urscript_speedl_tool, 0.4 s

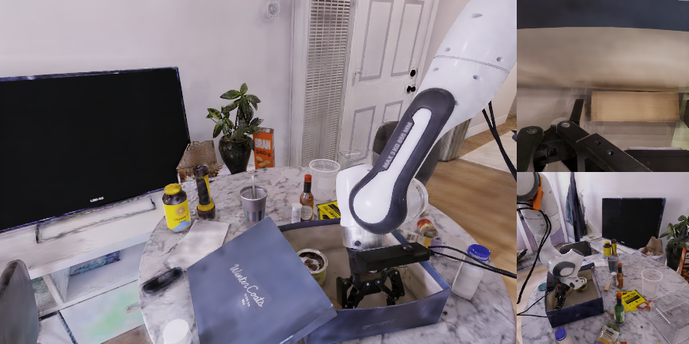R 245 566 382, 10 86 -50, -98 0 -21, 88. Camera 583, -1 44 90, 100 2 0

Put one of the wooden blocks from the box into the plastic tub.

speedl(in_tool([0.004, 0.000, 0.000, 0.00, 0.01, 0.00]), a=5)
rq_move(151)
